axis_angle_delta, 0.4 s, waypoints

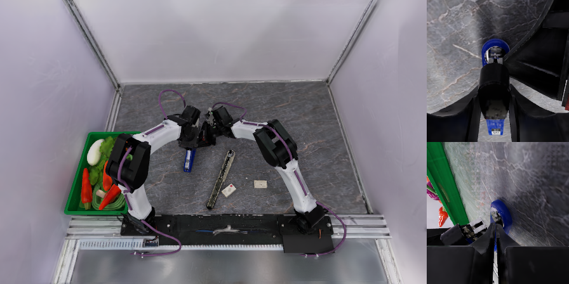R 359 131 18, 2 84 -55, -1 -55 -84, 0. L 336 147 45, 35 -5 -94, -15 -99 0, 28. Camera -162 16 963, 49 3 -87, 0 -100 -3

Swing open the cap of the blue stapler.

right position: 0.2 -0.4 -0.6; rotation: -0.85 0.12 -0.50 2.8; gripper: 1.7
left position: -0.8 -0.1 3.3; rotation: -0.15 -0.99 0.03 19.3; gripper: 2.1
